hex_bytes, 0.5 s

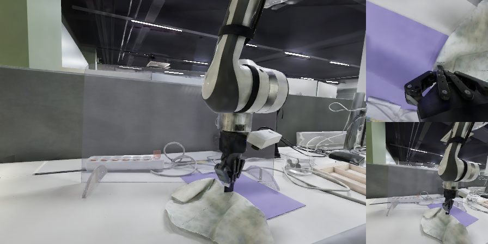R 141 232 484, 0 100 0, -69 0 -72, 1. Camera 282, 1 10 100, 100 -5 0

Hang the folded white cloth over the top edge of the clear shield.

7D27D12A48027FF81AFFF
